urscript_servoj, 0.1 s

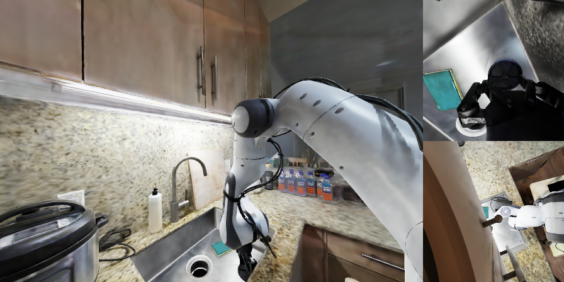R joints -13 43 -8 -133 10 175 -90, 427 -202 10, -8 -6 -100, -89 46 4, 75. Camera 111 324 587, 70 -71 1, -71 -70 -2
servoj([-0.2223, 0.7482, -0.1312, -2.3140, 0.1723, 3.0584, -1.5753])
rq_move(40)

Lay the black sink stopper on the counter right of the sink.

servoj([-0.1902, 0.6385, -0.1687, -2.3662, 0.1610, 2.9899, -1.5714])
rq_move(155)
